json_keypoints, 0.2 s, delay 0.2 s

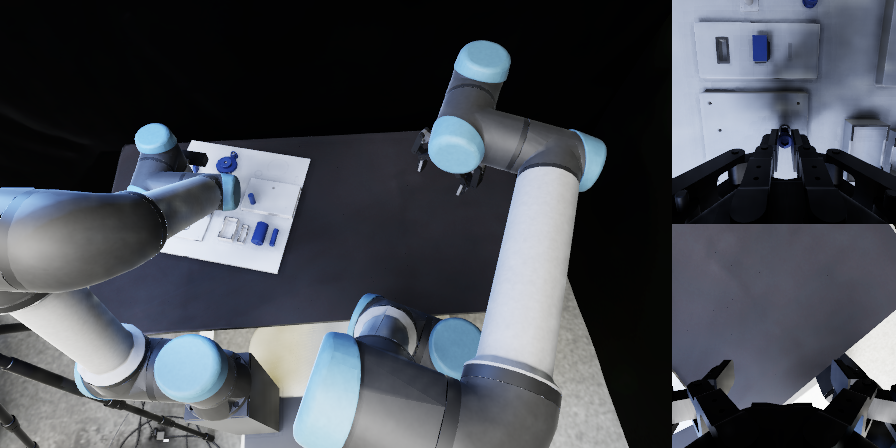R 323 -254 313, 0 0 -100, -69 -73 0, 85. L 443 330 56, 1 -2 -100, -25 -97 2, 12. Camera -166 -8 1007, 49 -3 -87, -6 -100 0
{"right": {"points": [323.7, -253.6, 432.8, 359.5, -215.9, 312.6, 287.4, -291.9, 313.0]}, "left": {"points": [442.1, 332.2, 176.0, 438.9, 314.5, 56.3, 446.8, 345.0, 55.7]}}

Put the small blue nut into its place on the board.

{"right": {"points": [323.6, -253.5, 432.9, 359.4, -215.7, 312.7, 287.1, -291.9, 313.1]}, "left": {"points": [442.0, 332.2, 170.8, 440.2, 319.9, 51.0, 445.3, 339.7, 50.7]}}
